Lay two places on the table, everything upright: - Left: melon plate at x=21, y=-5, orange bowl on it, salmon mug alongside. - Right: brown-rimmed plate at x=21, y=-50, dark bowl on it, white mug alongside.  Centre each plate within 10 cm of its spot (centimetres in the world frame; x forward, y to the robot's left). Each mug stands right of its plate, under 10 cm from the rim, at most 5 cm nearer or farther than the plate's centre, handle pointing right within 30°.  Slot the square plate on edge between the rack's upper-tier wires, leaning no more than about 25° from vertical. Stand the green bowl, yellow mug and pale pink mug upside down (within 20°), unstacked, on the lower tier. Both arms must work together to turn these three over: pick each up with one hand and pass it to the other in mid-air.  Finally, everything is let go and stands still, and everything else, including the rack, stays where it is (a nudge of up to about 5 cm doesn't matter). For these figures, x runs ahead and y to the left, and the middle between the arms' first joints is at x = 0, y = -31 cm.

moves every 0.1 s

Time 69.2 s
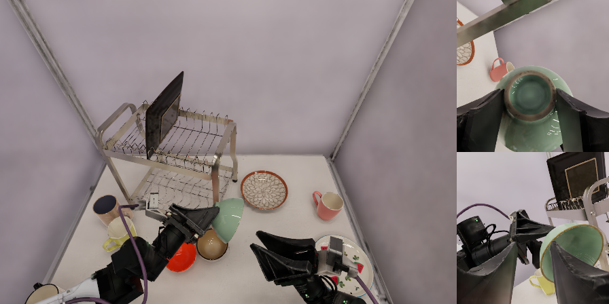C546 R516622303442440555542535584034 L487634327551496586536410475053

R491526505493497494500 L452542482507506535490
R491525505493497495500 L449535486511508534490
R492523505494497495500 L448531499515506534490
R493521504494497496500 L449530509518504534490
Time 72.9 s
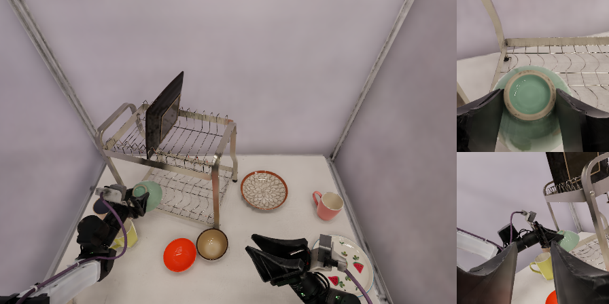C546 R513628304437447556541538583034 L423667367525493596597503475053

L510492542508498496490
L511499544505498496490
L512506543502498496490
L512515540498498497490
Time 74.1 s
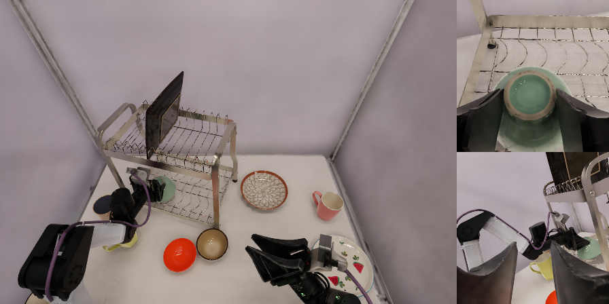C546 R513628304437447556541538583034 L428686390526510596597499474053

L502517496482499504490
L502518495483499504490
L502518495483499504490
L503513497487499504490
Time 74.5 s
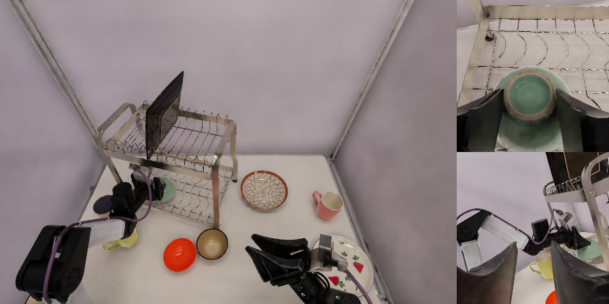C546 R513628304437447556541538583034 L429687391526520595597500474053

L503508499490499503490
L502507498492499502490
L501506497493499502490
L501506497493499501490
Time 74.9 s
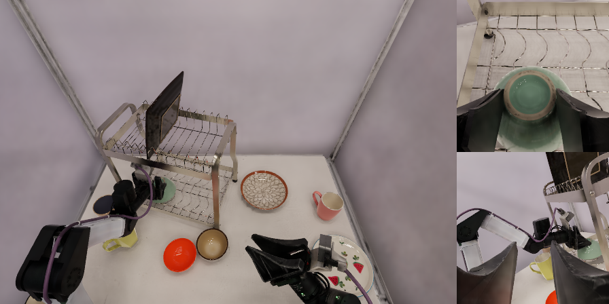C546 R513628304437447556541538583034 L429688391526522594596500474053

L501506497493498501490
L501505497493498501490
L501505497494498501490
L501505496494499501490
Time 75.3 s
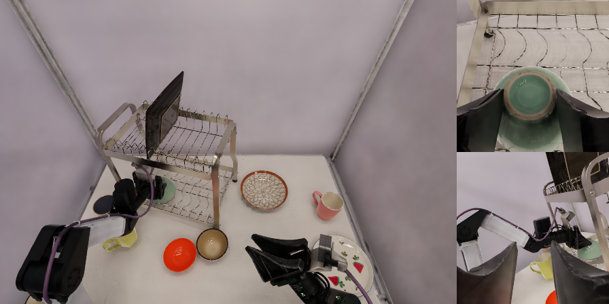C546 R513628304437447556541538583034 L429688392525523594597500474053

L501506496495499500490
L500506496495499500490
L500506496496500500490
L500506497497500500490
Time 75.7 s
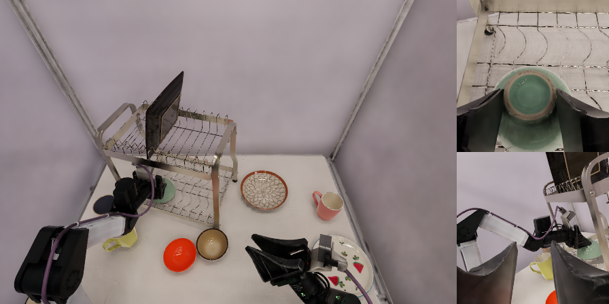C546 R513628304437447556541538583034 L429687391524526594597500475053

L500506497
L500506498
L500506498
L500504498498500500514
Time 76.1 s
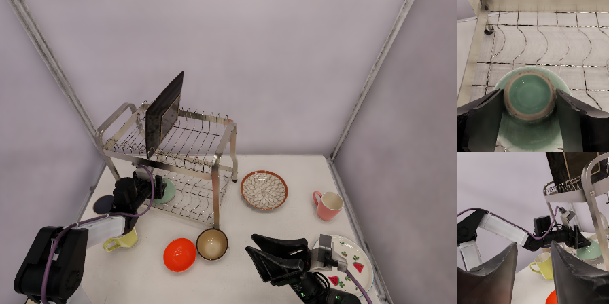C546 R513628304437447556541538583034 L429687391524526593597500475053

L501502499499500500510
L500502499499500500524
L501497501501500500514
L501496501502500500510
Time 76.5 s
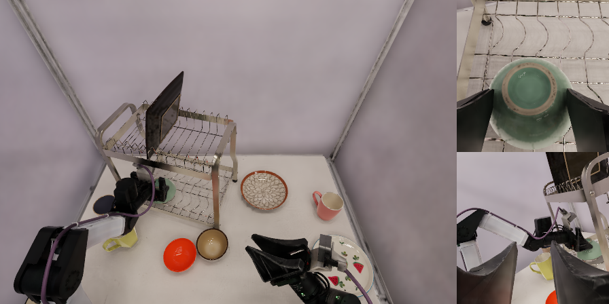C546 R513628304437447556541538583034 L429690390524530592597500475076

L501492503504500499500
L501492503504500499500
L501492503504500499500
L500484497504501499500
L499477490504502499500
L495481473502502499500
L492492455498503500500
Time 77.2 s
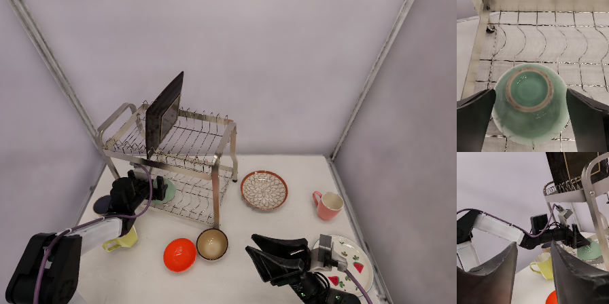C546 R513628304437447556541538583034 L429684386524527593597500475076

L482520430488500501500
L472543415479496503500
L469533424479493505490
L471515439483491506490
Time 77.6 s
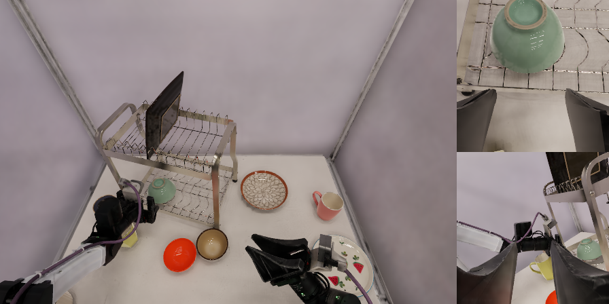C546 R513628304437447556541538583034 L424687364521538590597498477070

L477496460486490507479
L478494469486488508486
L482493475485488507475
L485486482486489507484
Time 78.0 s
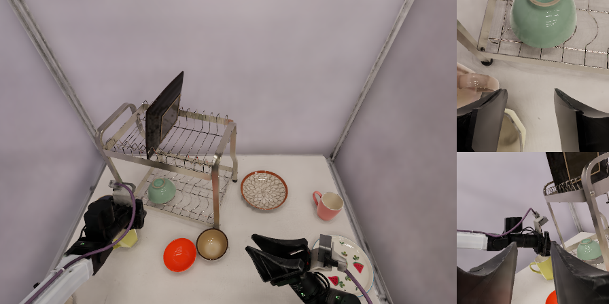C546 R513628304437447556541538583034 L419681355510546588599502487044

L486492482486489505489
L485503480484489503500
L484517480484489502500
L484523483484489501500
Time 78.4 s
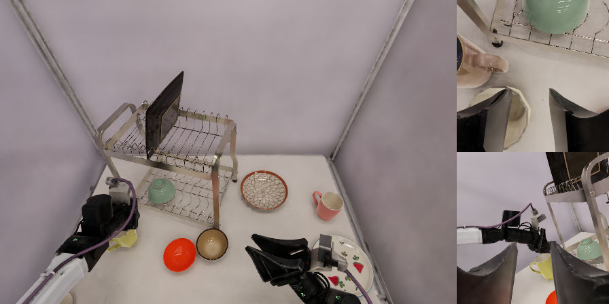C546 R513628304437447556541538583034 L416680350502556583600504495038

L488517490489491500500
L490510497493493500500
L494505502496496500500
L496503504497497500500
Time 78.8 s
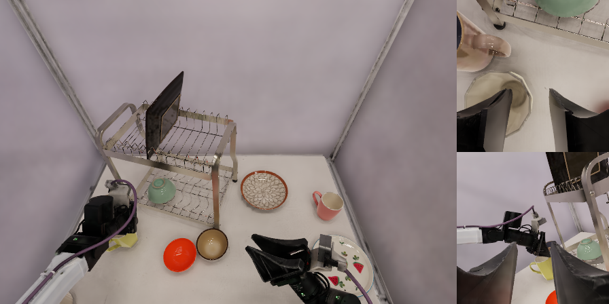C546 R513628304437447556541538583034 L414682348498562579600503500038

L496502504498498500500
L496502504
L496502504
L496502504
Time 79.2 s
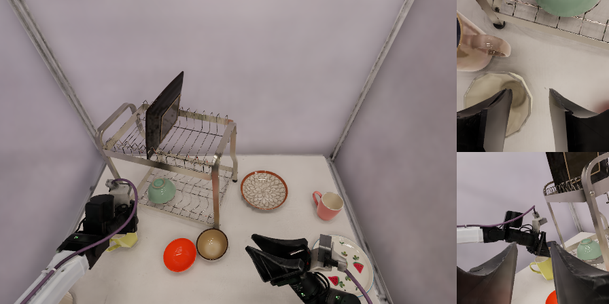C546 R513628304437447556541538583034 L414683348498563578600503500038

L496501503
L497500501
L498499500
hold
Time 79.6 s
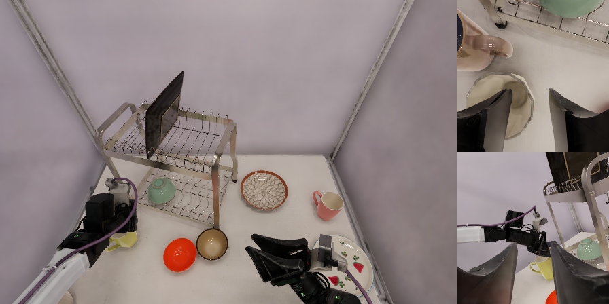C546 R513628304437447556541538583034 L414683349497563577600503501038

hold
L500509498
L501517497501499501500
L501519496
L501524496
L503523497
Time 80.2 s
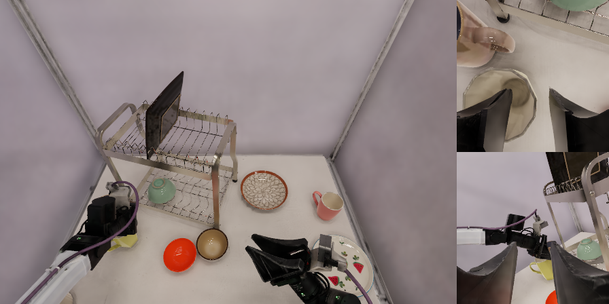C546 R513628304437447556541538583034 L413687348495564577600504503038

L504521500
L504519500
L504517500
L504516499
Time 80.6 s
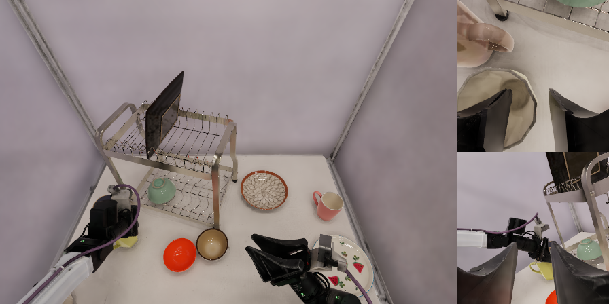C546 R513628304437447556541538583034 L412690348494563578600504504038

L504517499
L504518498
L504519498
L504515498500502500484
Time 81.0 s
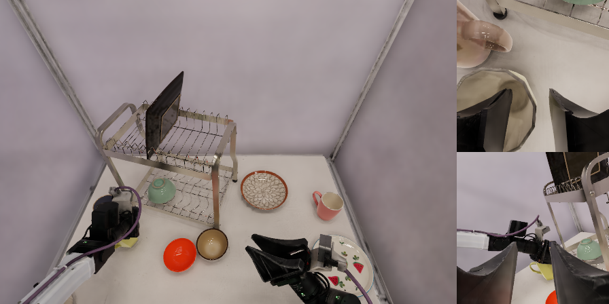C546 R513628304437447556541538583034 L412693348494563578600504504036

L504512498500502500484
L504509498500502500488
L504509497
L504510497
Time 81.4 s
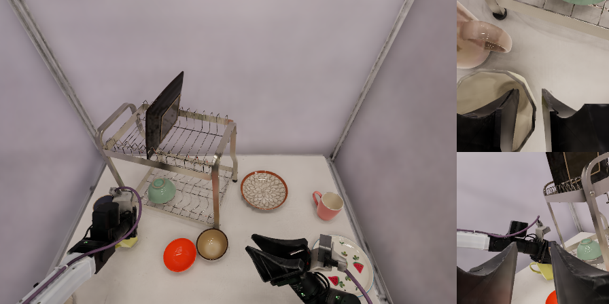C546 R513628304437447556541538583034 L413694348494562578600504504023

L504510497
L504509497500502500489
L503505498500501500489
L502501499501501500492
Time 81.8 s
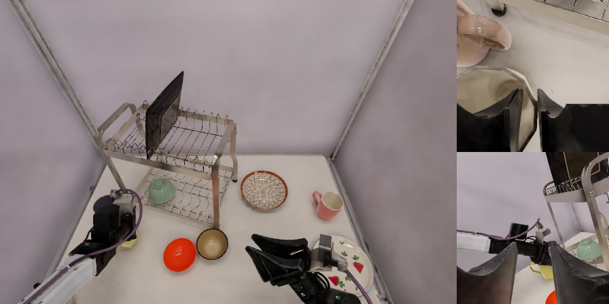C546 R513628304437447556541538583034 L412696348494562578600504504014

L502501499
L502501499
L502501498
L501502498499501500486
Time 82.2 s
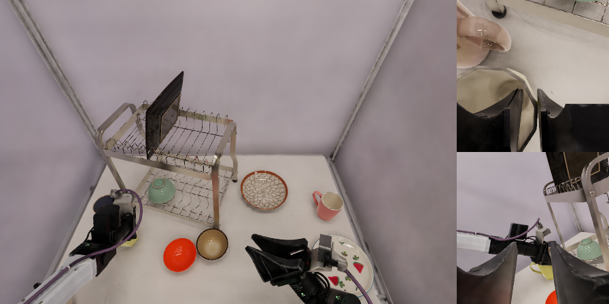C546 R513628304437447556541538583034 L412695348494562579600505504014

L501502498499501500486
L501502498499501500487
L501502498
L501502498
L501502498
L501502498
L501502498
L501502498
L501501498
L501501498
L501502498
L501501498
L501501498
L500501498
L501501499
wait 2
R514486508498509514500 L499501487492500500490
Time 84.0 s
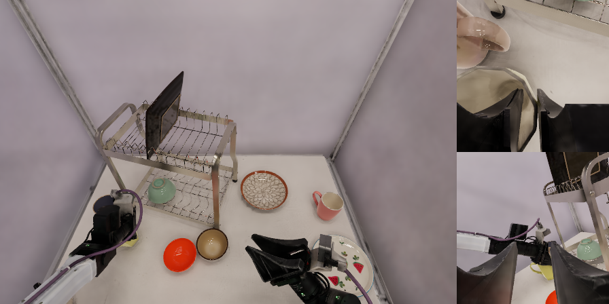C546 R514628305437447557542539582034 L413695348495561579600505503014

R528472515495519527500 L499501476486500500490
R516481518486517533500 L504489478486499496490
R500496517477512534500 L508477485489497492490
R471532520467507522500 L515472491489494484490
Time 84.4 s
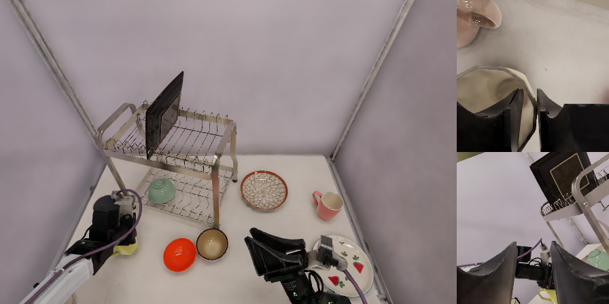C546 R513624307454442567538555574034 L414696342498571571600502501013

R451558521460505513500 L520468495490492479490
R441574519458505505506 L526458504493488472490
R439578516458507502506 L529451512495485468490
R445557511461508508506 L532444520497483465490
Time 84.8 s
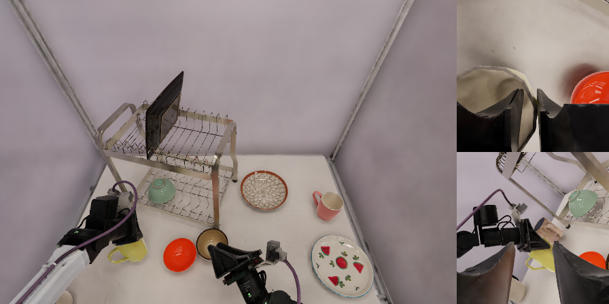C546 R489654312454481587544580540039 L424689337513580558597477510013

R448542508464509514500 L532440526498481463490
R450534506465509517500 L530438530499481462490
R451536505466508515500 L529438532500481461490
R455524504471507517500 L528440533501482460490
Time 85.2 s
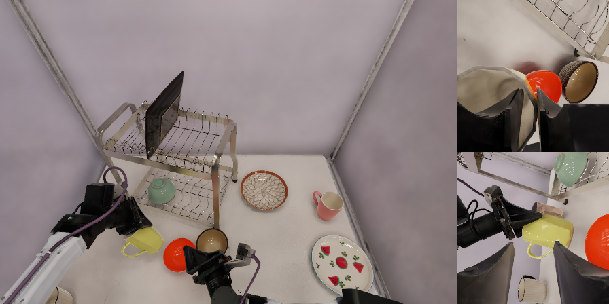C546 R472664314460505592534594509041 L433677341530577556581448527013

R459511504476507519500 L528440534502483459490
R469500503483506519500 L526441535504485458490
R476492502488505518500 L525438539507485458490
R488492500493503512500 L524438539508485458490
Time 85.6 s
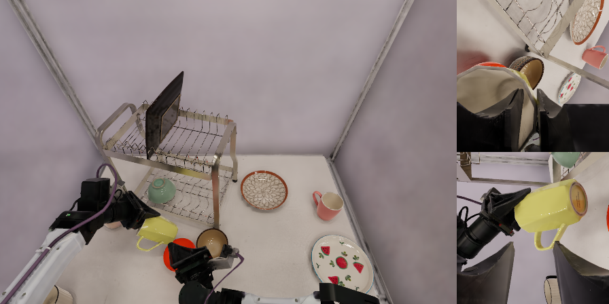C546 R462666316463515592519598492041 L440670344545570556557430542013

R494492499496502507500 L522443536508486458490
R498494498498502503500 L520457527503487459490
R498494498 L517466520500487461490
R498493498 L515472514497488466490
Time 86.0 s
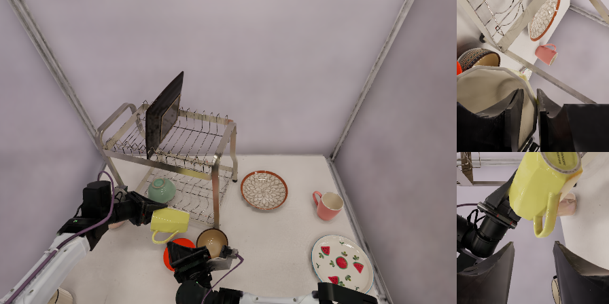C546 R461665316463516591513598488041 L447668349559555559520419556013

R498493498 L513475510497489471490
R498494498 L511476507499492478490
R500497499 L509477506501494483490
L507471507505497488490
